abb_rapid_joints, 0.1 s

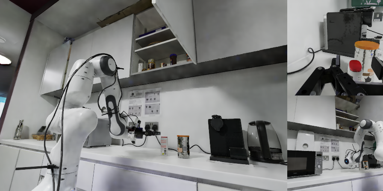R joints 3 4 5 -141 -106 100 -32, 548 -168 139, 44 -90 2, -90 -44 -3, 60. Camera -364 -580 131, 82 50 27, 51 -86 4
MoveAbsJ [2.7,4.4,4.8,-141.0,-105.6,100.0,-31.6], vmax, fine, tool0;
g_MoveTo 59.8;

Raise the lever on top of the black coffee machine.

MoveAbsJ [1.3,-5.3,2.4,-141.2,-104.6,107.1,-41.9], vmax, fine, tool0;
g_MoveTo 59.1;
